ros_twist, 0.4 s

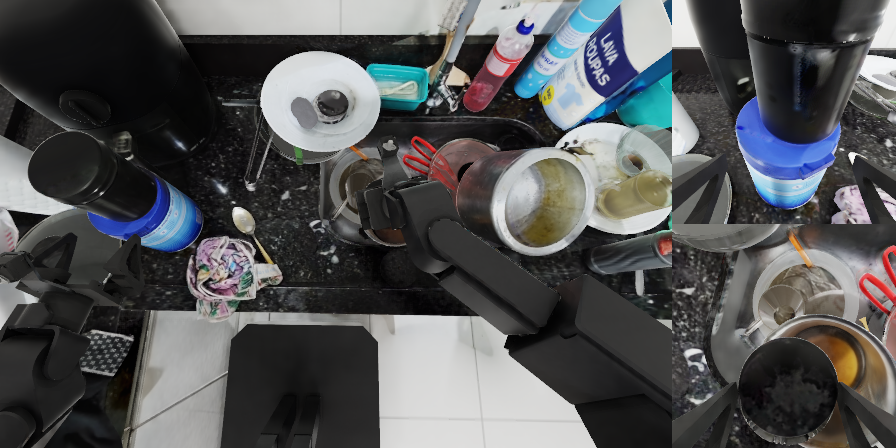R 472 -227 94, 38 15 -91, 28 -96 -4, 77. L 371 222 182, 94 -1 -34, -1 -100 1, 99. Camera 283 -146 624, 26 2 -97, 1 -100 -1

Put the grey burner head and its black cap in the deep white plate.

right_twist: {linear: {x: 0.128, y: 0.059, z: 0.025}, angular: {x: 0.03, y: 0.03, z: 0.05}}
right_gripper: {position: 0.058}
left_twist: {linear: {x: 0.000, y: 0.000, z: 0.000}, angular: {x: 0.00, y: 0.00, z: 0.00}}
left_gripper: {position: 0.099}
